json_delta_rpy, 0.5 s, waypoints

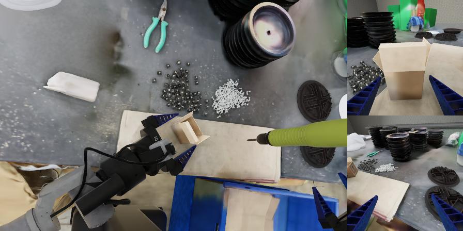R 240 -408 138, 88 39 -28, 40 -92 -4, 103. L 346 -22 41, 58 -81 -9, -81 -58 -1, 95. Camera 268 233 698, 17 -31 -93, 7 -94 33

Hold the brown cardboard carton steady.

{"left": {"position": {"x": -8.4, "y": 13.8, "z": 31.9}, "rotation": {"roll": 8.2, "pitch": 5.8, "yaw": -1.0}, "grip": 0.92}}
